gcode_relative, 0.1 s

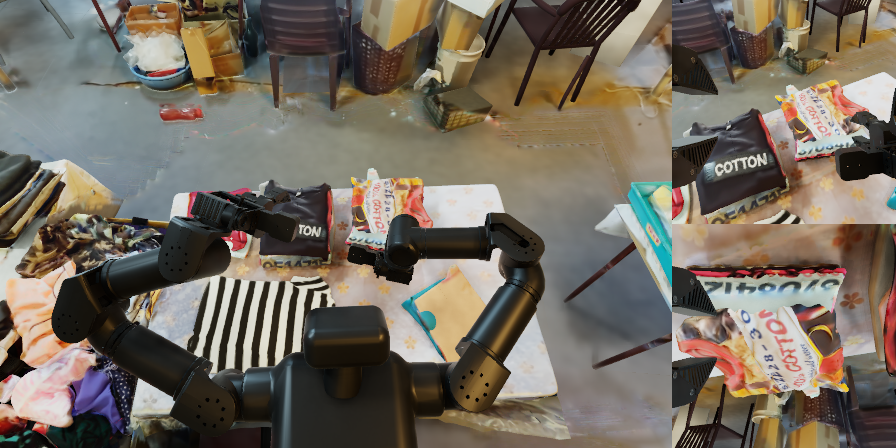R 480 -202 172, 71 -22 -67, 64 -19 74, 41. L 403 122 470, 59 -31 -74, -66 34 -67, 40. Camera -132 26 1276, 52 -3 -86, -5 -100 1

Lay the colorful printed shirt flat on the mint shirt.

M2
